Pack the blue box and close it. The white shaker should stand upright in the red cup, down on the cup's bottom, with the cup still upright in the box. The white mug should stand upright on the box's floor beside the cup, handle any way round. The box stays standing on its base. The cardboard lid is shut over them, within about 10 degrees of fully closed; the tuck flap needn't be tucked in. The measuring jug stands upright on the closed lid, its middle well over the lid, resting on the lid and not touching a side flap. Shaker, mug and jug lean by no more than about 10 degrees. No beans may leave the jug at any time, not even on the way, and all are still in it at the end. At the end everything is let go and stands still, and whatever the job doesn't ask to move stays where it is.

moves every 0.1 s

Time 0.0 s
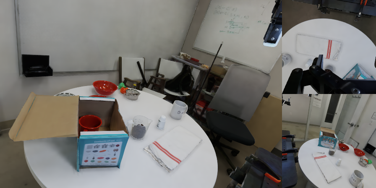C524 R569494340518598507445516418084e657414269

R502508512501507501500
R504515524502514502500
R507529545504527504500
R509540563506537505500
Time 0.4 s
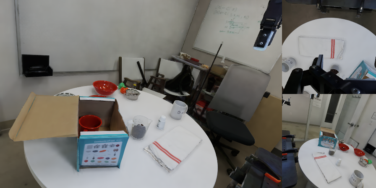C524 R570498346516598507433516428084e653413270

R511548575506544505500
R512552579506547505500
R511552580505548505500
R510552581505548505500
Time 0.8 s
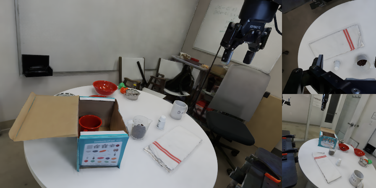C524 R574512368513599505407514466084e641408278

R509551581505548504500
R508550582505548504500
R507550584504549504500
R506551585503549504500
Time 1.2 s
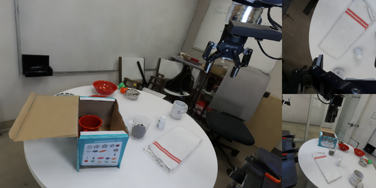C524 R578527389509599504402509515084e629406297

R507551586503549504500
R507552587503549504500
R507553587502549504500
R507553588502549503500
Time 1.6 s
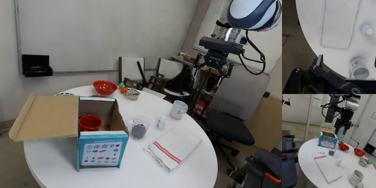C524 R582541411506600503420503560084e622411321

R507553588501549503500
R506554588501549504500
R505554588501549504500
R505555588501549504500
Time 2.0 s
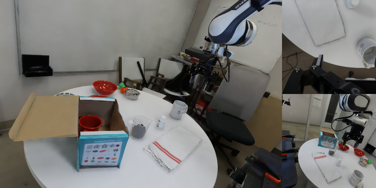C524 R586556434504600501458501591084e617424342

R504559583501546504500
R503563577500542504500
R501565561500532503500
R500565547499524502500
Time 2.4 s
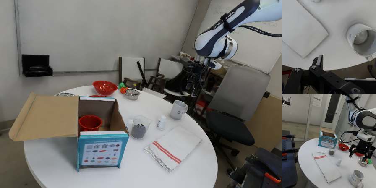C524 R588574452501600500495500600084e612440358

R498554531500515501500
R496542522500509501500
R496523516501506501500
R496509513501504501500
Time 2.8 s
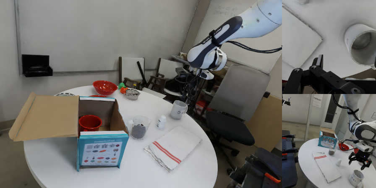C524 R588587456501600498503502600084e610452364

R497500512502503501500
R498496510502503501500
R499497507501503501500
R499498506
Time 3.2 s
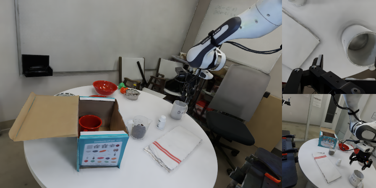C524 R587587458500600499504501600084e610453365

R500499504
R500500503
hold
hold
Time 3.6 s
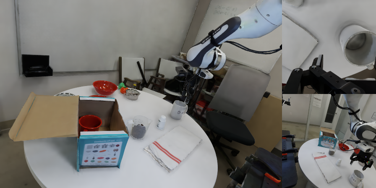C524 R587586459500600500506500600084e610453365

hold
hold
hold
hold
hold
